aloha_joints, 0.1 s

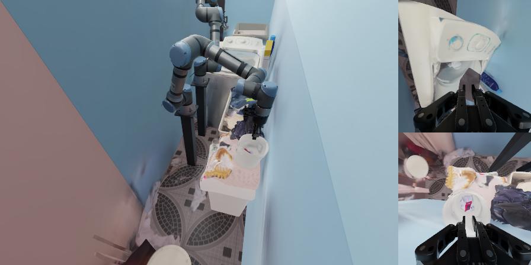R joints -109 -111 -85 -74 84 155, 539 -588 966, -4 -9 -99, -9 99 -9, 22. L joints 13 -123 -50 -132 60 20, 132 845 1100, 60 -37 -71, 79 18 58, 19. Camera 440 -1329 1738, -20 66 -73, 97 26 -4
[0.228, -2.148, -0.873, -2.306, 1.046, 0.343, 0.21, -1.907, -1.935, -1.484, -1.298, 1.472, 2.711, 0.25]

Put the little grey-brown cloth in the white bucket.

[0.228, -2.148, -0.873, -2.306, 1.046, 0.343, 0.00, -1.863, -1.838, -1.647, -1.139, 1.399, 2.589, 0.24]
